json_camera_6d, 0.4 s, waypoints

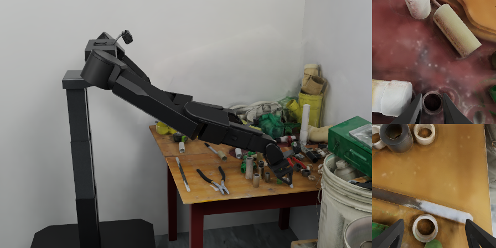R 387 209 1688, 50 78 39, 17 35 -92, 66. L 294 102 2041, 55 80 26, -6 34 -94, 22. Camera 797, 0 -94 -34
{"right": {"position": [0.387, 0.209, 1.688], "rotation": [0.852, -0.523, -0.040, 0.170, 0.349, -0.922], "gripper": 0.066}, "left": {"position": [0.294, 0.102, 2.041], "rotation": [0.836, -0.497, -0.232, -0.058, 0.340, -0.939], "gripper": 0.022}}

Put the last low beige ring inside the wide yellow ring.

{"right": {"position": [0.390, 0.204, 1.689], "rotation": [0.845, -0.533, -0.040, 0.175, 0.346, -0.922], "gripper": 0.067}, "left": {"position": [0.294, 0.102, 2.041], "rotation": [0.836, -0.497, -0.232, -0.059, 0.338, -0.939], "gripper": 0.018}}
